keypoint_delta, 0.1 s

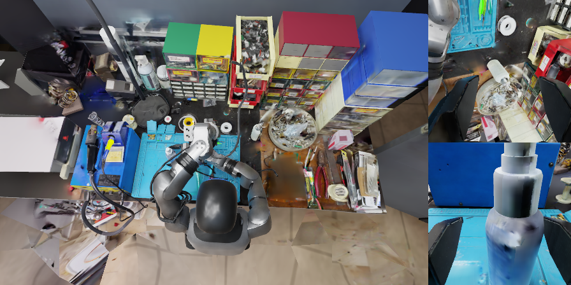R -188 930 296, -100 5 0, 0 1 100, 69. L 3 751 332, 20 88 43, -5 -43 90, 54. Camera 1007, 0 93 36, 100 0 0

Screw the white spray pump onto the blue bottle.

R506499501501500493499500502 L500500500500498504500502496
